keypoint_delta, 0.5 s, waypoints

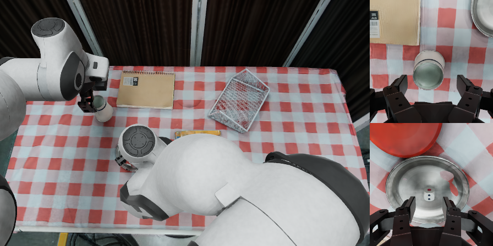R -161 850 269, -20 95 24, -77 0 -64, 40. L -292 778 422, 0 100 1, 0 1 -100, 70. Camera 896, 0 92 40, 100 0 0

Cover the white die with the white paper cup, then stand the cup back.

R600394486501500500501500500 L500500500500500495500500504
